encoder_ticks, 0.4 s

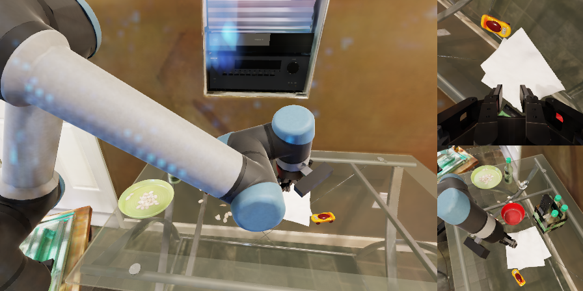R joints -202 -61 96 219 -65 64, 724 -42 136, 39 29 -87, -90 -5 -42, 25. Camera 342 -405 549, 33 80 -50, 92 -39 -1
-255,1356,3142,4536,1305,2780,25

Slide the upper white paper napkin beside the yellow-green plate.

-229,1397,3065,4654,1202,2621,25
